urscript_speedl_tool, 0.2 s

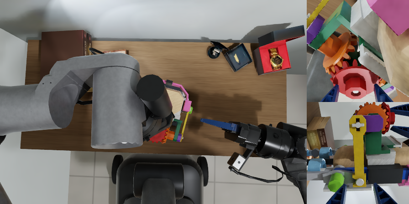R 132 623 -15, -96 0 29, 0 -100 0, 31. L -15 549 -43, 14 97 -21, 87 -2 49, 38. Camera 858, -4 100 6, 100 4 0

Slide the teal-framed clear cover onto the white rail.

speedl(in_tool([0.000, 0.000, 0.000, 0.00, 0.00, 0.00]), a=5) # right
rq_move(175) # right
speedl(in_tool([-0.003, 0.000, 0.005, -0.01, 0.00, 0.01]), a=5) # left
rq_move(153) # left
